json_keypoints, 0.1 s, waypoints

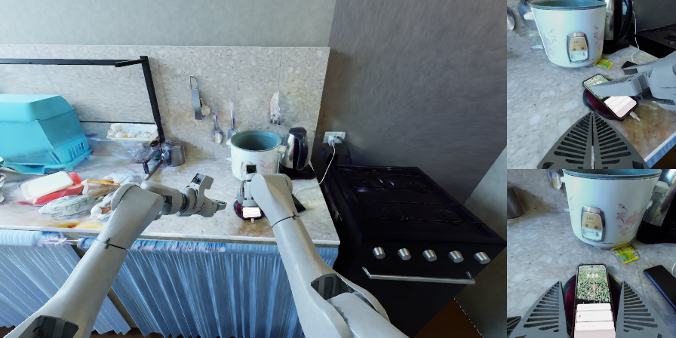R 720 38 75, 74 6 -67, 9 -100 0, 100. L 658 137 79, 65 -40 -64, -53 -85 0, 0. Base. Camera 53 23 626, 85 0 -53, 0 -100 1
{"right": {"points": [631.6, 29.8, 156.0, 715.0, 97.2, 75.4, 725.5, -22.1, 75.5]}, "left": {"points": [579.4, 185.1, 155.7, 652.4, 128.1, 78.8, 662.9, 145.1, 78.8]}, "base": [0.0, 0.0, 0.000]}

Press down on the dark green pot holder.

{"right": {"points": [634.6, 29.6, 154.4, 717.7, 97.0, 73.4, 728.3, -22.8, 73.8]}, "left": {"points": [580.2, 181.1, 152.3, 653.5, 124.5, 75.3, 664.0, 141.5, 75.3]}, "base": [-0.7, 0.0, 0.000]}
